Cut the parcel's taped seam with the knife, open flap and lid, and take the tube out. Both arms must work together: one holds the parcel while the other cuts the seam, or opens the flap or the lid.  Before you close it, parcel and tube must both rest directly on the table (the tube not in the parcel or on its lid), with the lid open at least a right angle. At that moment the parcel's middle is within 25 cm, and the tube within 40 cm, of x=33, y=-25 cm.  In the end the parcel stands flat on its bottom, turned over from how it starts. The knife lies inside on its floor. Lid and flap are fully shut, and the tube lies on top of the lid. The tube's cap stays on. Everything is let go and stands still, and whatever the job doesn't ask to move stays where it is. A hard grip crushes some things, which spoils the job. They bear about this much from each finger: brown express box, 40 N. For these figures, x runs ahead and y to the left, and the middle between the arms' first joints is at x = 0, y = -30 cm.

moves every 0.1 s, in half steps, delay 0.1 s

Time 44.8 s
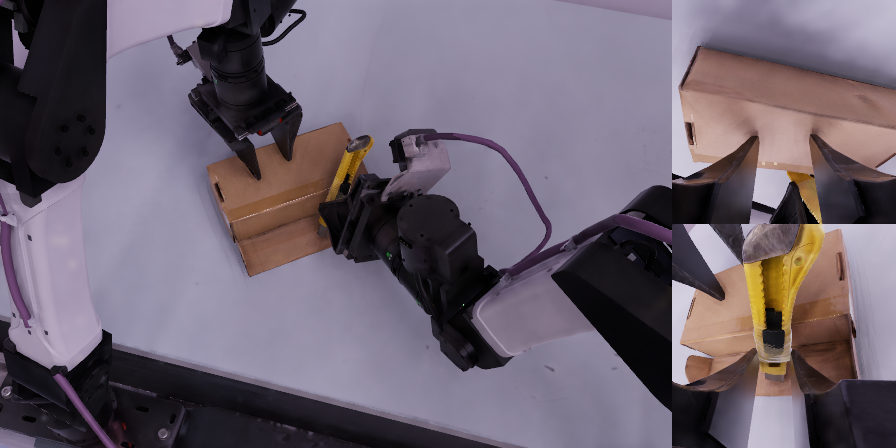C559 R500667359450522584582543537024 L480668372497600504578500563040

R502536493494498493490 L495462479560488516486
R503536495494498493490 L493462489565486515491
R503536495494498493490 L495464495569484514486
R502536493494498493490 L497468495569482512491
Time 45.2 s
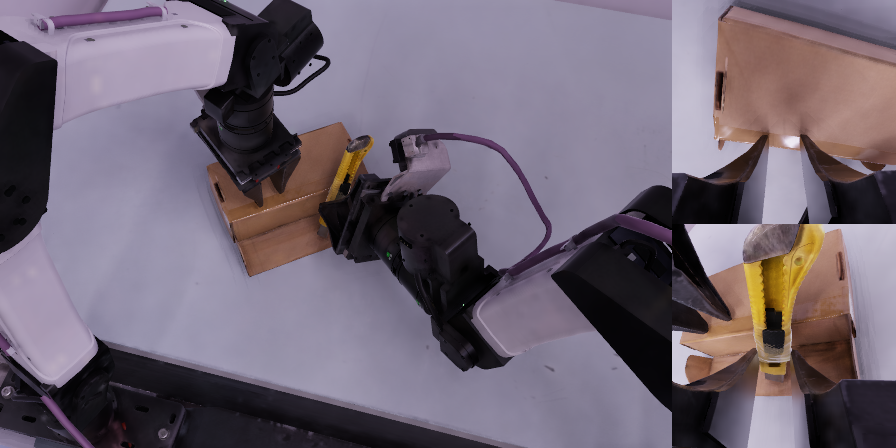C559 R500667359450522584582543537024 L479667361488597523578495562025

R503534495494498493490 L497466495569482512487
R503534495494498493490 L497464495571480511492
R503534495494498493490 L495464495571480511491
R503534495494498493490 L492464494573480511495
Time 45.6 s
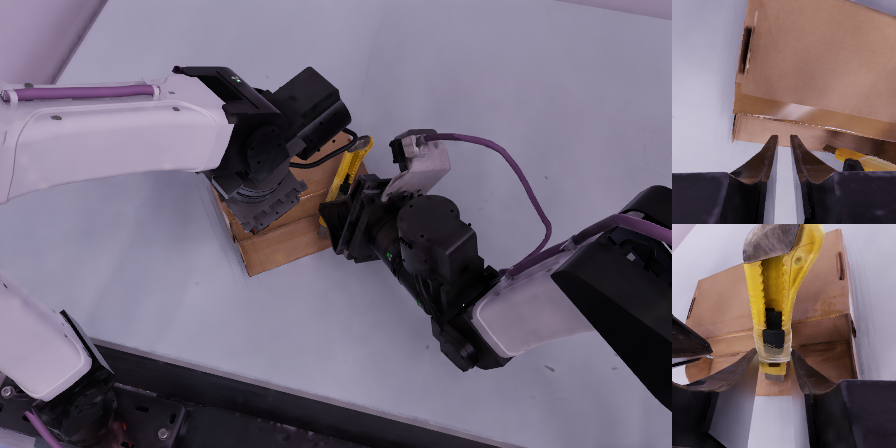C559 R500667359450522584582543537024 L479667353480587546578486560009

R503534495494498493490 L491478506572478509493
R502534493494498493490 L490492517572478509500
R503534495494498493490 L489504532557480504500
R503534495494498493490 L491514539541484500500
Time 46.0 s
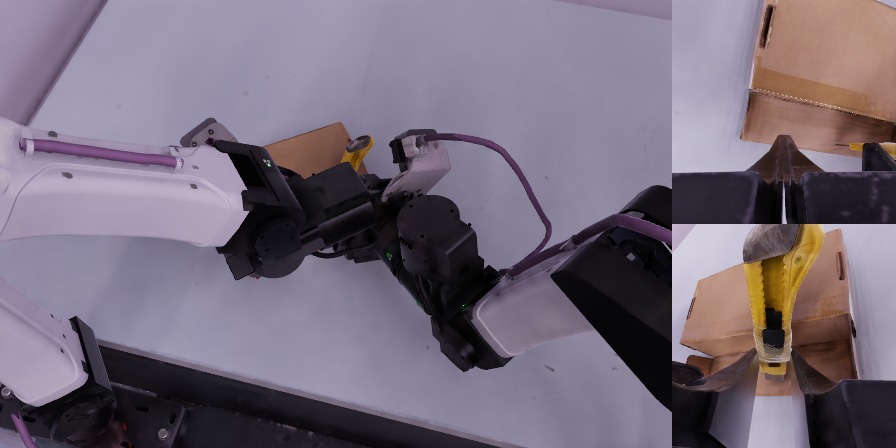C559 R500667359450522584582543538024 L479669349472570565578477558000

R503534495494498493490 L494510543530488495500
R503534495494498493490 L502506541525492494500
R503534495494498493490 L501502539519494495500
R502534493494498493490 L499500539518494498500
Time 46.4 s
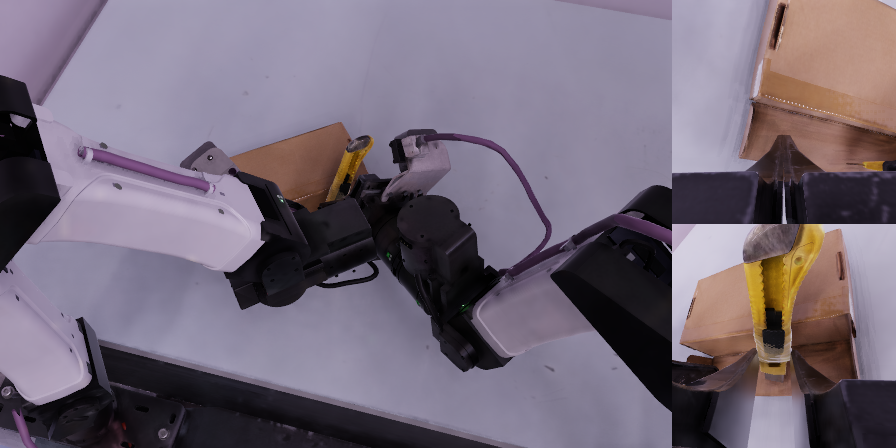C559 R500667359450522584582543538024 L478675351470564571576472558000

R503534495494498493490 L497492538516496498500
R503534495494498493490 L497488536514496499500
R503534495494498493490 L496472534513498501500
R505534495494498493490 L492458535511498503500
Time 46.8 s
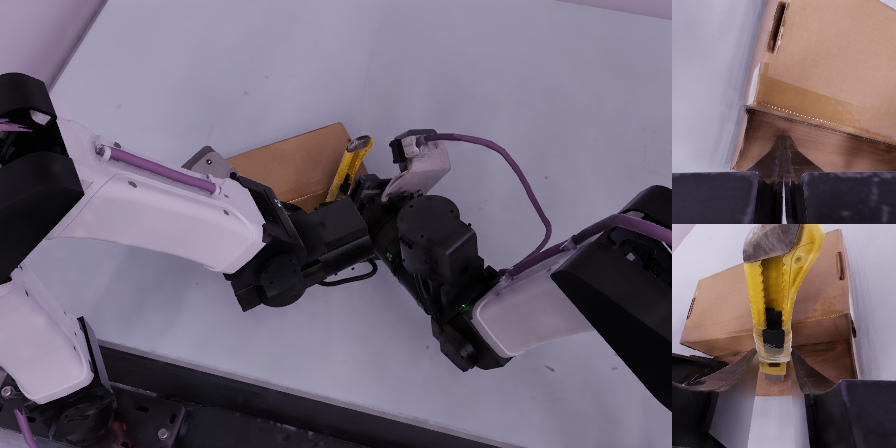C559 R500667359450522584582543538024 L478677353470563571574468559000

R503534495494498493490 L491442539508502506500
R502534493494498493490 L491424546506504507500
R503534495494498493490 L494410557496512509500
R503534495494498493490 L493406564487518516500
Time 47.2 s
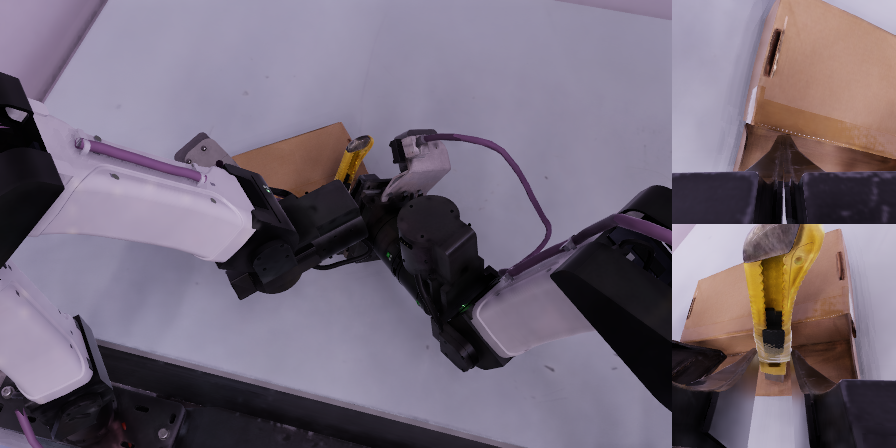C559 R500667359450522584582543538024 L476673356469563571575470559000

R503534495494498493490 L488412569478526520500
R505534495494498493490 L484420570473532525500
R503532495494498493490 L479430573471534526500
R502532493494498493490 L476438578471538526500
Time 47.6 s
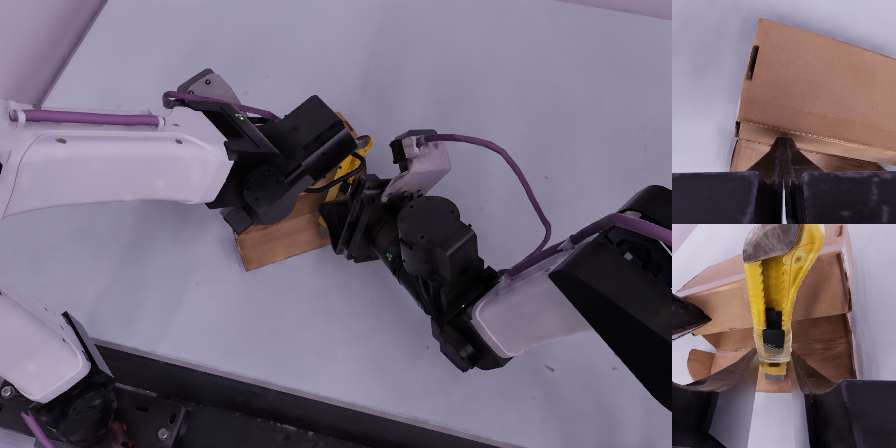C559 R500667360450521584582544538024 L475664364471570566582483554000

R502532493494498493490 L472452579471540524500
R503532495494498493490 L472468577467542525500
R505532495494498493490 L473484573466542523500
R504532493494498493490 L471496567466540523500
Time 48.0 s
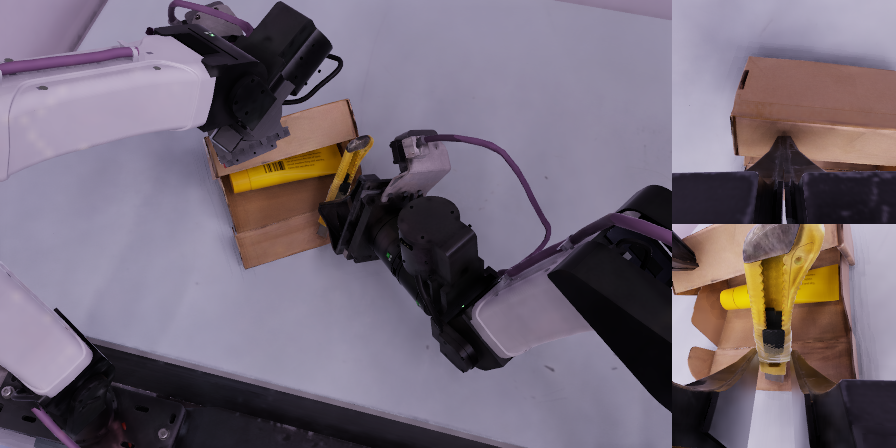C559 R500667360450521584582544538024 L472657375475576560590497543000

R504532493494498493490 L473508556469538518500
R504532493494498493490 L474518546469536518500
R504532493494498493490 L479518524474528513500
R504532493492498494490 L485518506480520509500
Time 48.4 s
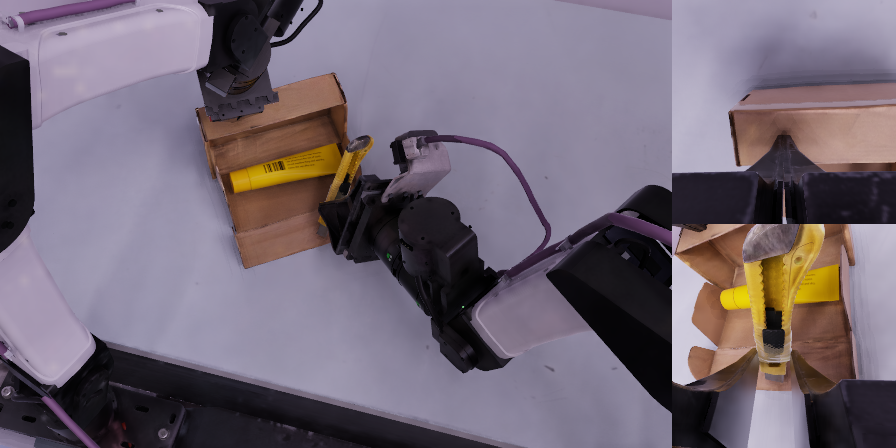C559 R500667360450521584582544538024 L469656386477580556595507530000

R502532493492498494490 L494490485478528512500
R504532493492498494490 L500466475475538516500
R505506488492498494490 L509456469474546519514
R508480484492498494490 L516450471476550520506
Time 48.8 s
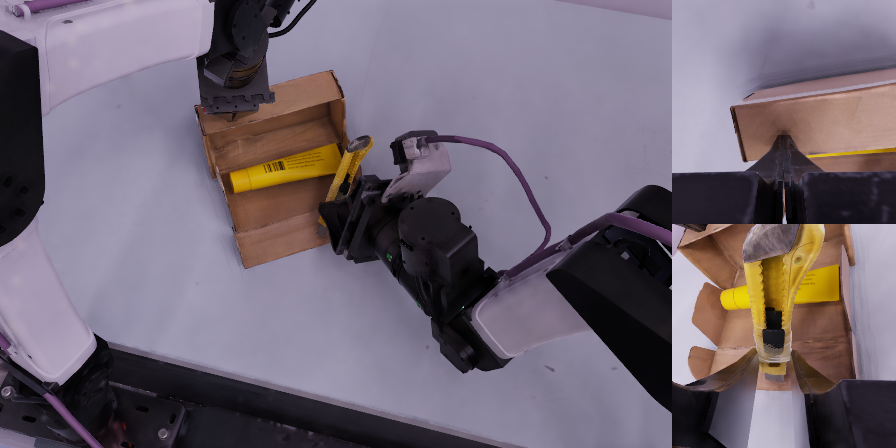C559 R500667360450521584582544538024 L468656384479584550598514517000

R517472467492500494490 L527454477482552519508
R519464454494498493490 L534464479484554518500
R521460443 L534476479484554518509
R520458441507500504490 L533482482484554518507
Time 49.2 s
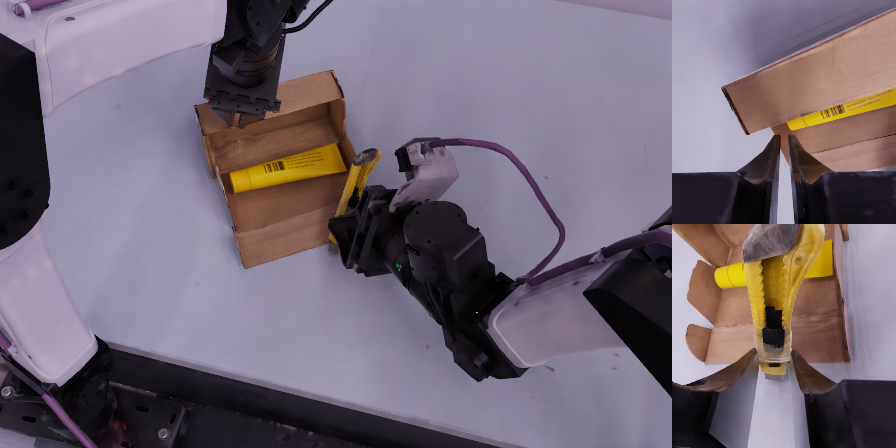C559 R503668353450530581584541536024 L472653378483588545597524491008

R514458464510502508490 L535480483486554518510
R501456489513504509490 L538476486487554516506
R493454512513504511490 L538478486487554516510
R492454516513504511490 L536482489487552516506
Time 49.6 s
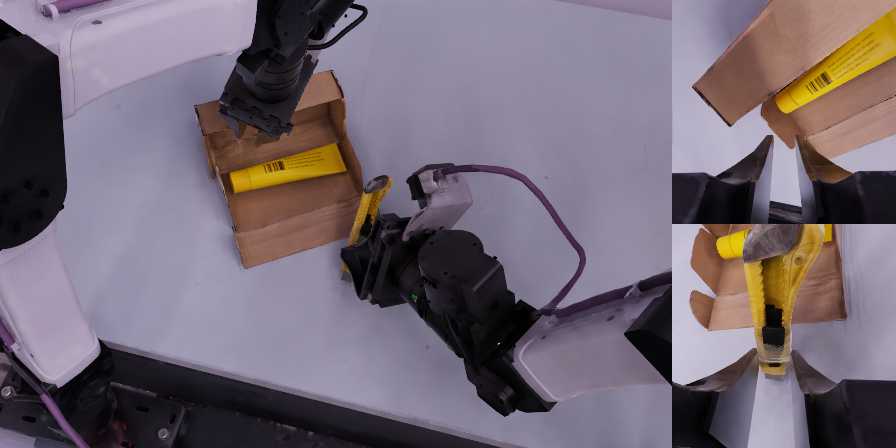C559 R506668345450533580584540536024 L476654373485591540589530465019

R492454516513504511490 L533488490487552516510
R492454516513504511490 L531494490487552516506
R492454516513504511490 L527502493487552516514
R492456516513504511490 L526508498487554514510
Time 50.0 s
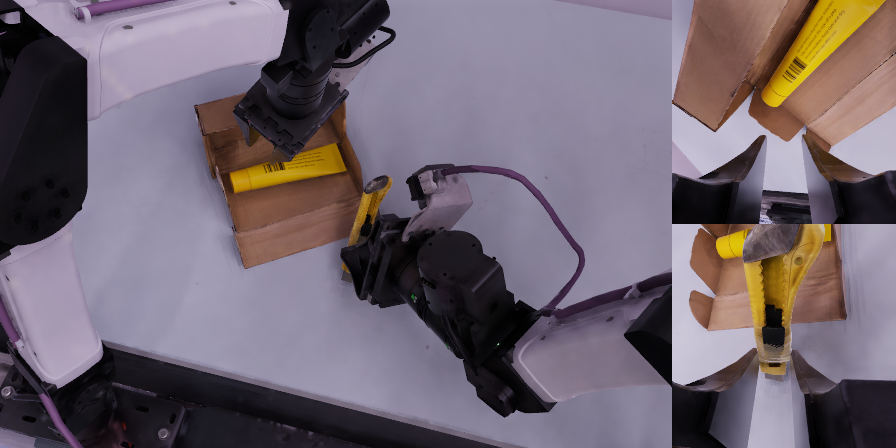C559 R506668345450533580584540536024 L480656369486593535575533442031

R492456516511502512490 L524516504487552514517
R492456516511502512490 L518518508488546511510
R491458515511502512490 L515518511492540508507
R491460513511500510490 L515516511495534505510
